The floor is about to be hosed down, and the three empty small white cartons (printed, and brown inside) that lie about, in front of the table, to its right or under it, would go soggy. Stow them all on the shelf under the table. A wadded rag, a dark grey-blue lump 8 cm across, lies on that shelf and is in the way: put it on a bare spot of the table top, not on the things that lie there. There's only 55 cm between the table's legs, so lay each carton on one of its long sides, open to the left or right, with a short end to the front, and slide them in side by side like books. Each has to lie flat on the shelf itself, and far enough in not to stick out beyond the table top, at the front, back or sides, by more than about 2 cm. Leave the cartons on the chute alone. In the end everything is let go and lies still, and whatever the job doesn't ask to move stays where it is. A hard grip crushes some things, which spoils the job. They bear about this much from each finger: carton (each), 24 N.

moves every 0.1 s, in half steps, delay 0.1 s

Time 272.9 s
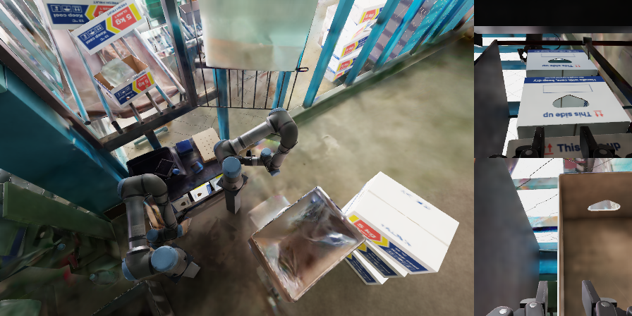C560 R486898472400495501495600499036 L409911375559508580495600493036

hold
hold
hold
hold
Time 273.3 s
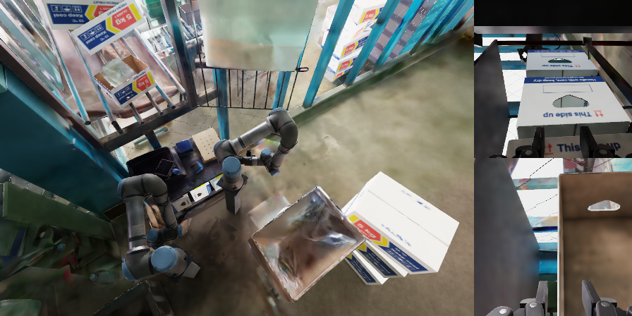C560 R486898472400495501495600499036 L409911375559508580495600493036

done
